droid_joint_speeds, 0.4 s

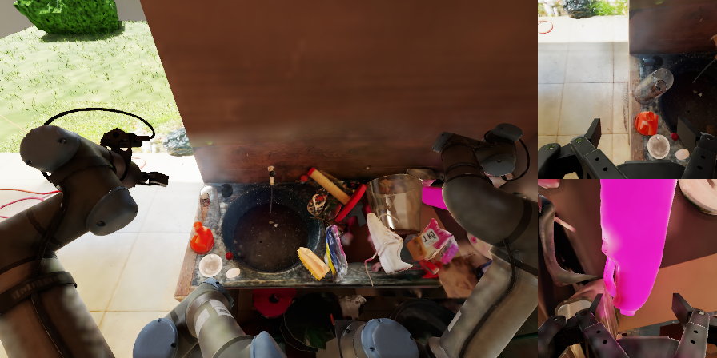R joints -122 -129 -64 -74 91 73, 577 -812 140, 5 0 -100, -96 28 -5, 80. L joints -45 -52 -111 -84 71 40, 371 356 420, 48 2 -87, 0 -100 -2, 88. Camera -42 -2 911, 66 1 -75, 0 -100 -1

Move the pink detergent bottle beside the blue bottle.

[0.00, 0.00, -0.04, 0.05, 0.03, 0.03, 0.08, 0.00, 0.00, 0.00, 0.00, 0.00, 0.00, 0.00]
